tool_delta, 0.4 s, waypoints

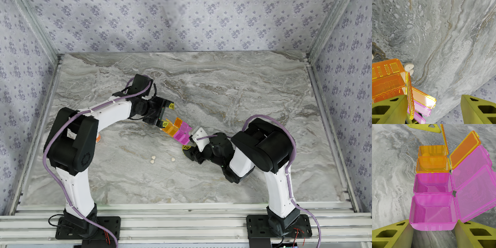R 2 951 465, -72 42 56, 62 1 79, 37. L -72 892 553, 58 77 26, 35 -52 78, 47. Camera 963, -1 87 50, 100 1 0

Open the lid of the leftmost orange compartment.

R500502500500500500463 L495515502501500500499
